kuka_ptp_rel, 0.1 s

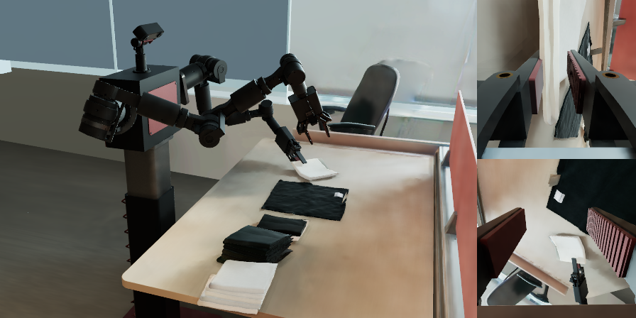R joints -15 97 114 -58 15 100 89, 615 79 310, 22 51 -83, -84 -33 -42, 59. L joints 87 94 -142 -93 -71 76 -17, 464 510 37, 68 -60 -42, 31 -28 91, 21. Camera 936 -1677 868, -32 88 -34, 94 34 0

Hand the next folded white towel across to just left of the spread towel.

R: GRIP(60.4)
L: PTP_REL {A1 0.32, A2 -0.08, A3 -0.33, A4 -0.08, A5 -0.37, A6 0.27, A7 0.39}
L: GRIP(30.0)
